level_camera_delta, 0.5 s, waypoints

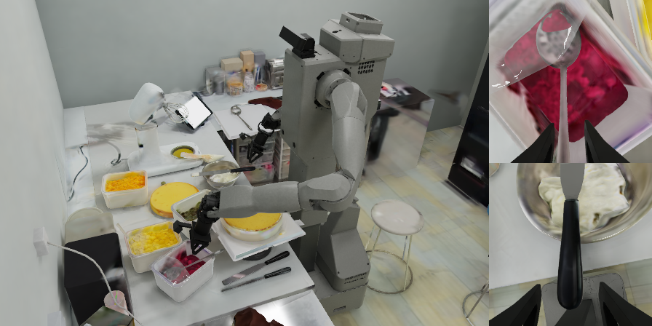R 28 1194 1779, -46 83 -30, -14 27 95, 48. L -188 1184 1154, -34 93 -14, -17 9 98, 26. Camera 1321, 0 56 83, 100 0 0

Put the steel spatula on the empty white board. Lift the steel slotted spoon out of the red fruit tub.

R502501498500501500501 L496500499500500501499
